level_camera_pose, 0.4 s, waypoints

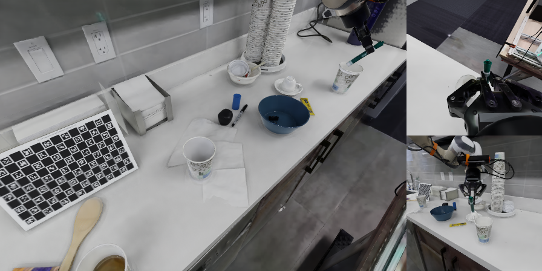R 597 343 747, 65 72 -22, -31 -2 -95, 16. Camera 556, 1 73 68, 100 -1 0
R649586437565572478469498405016

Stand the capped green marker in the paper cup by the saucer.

R659584445575560473466500406000
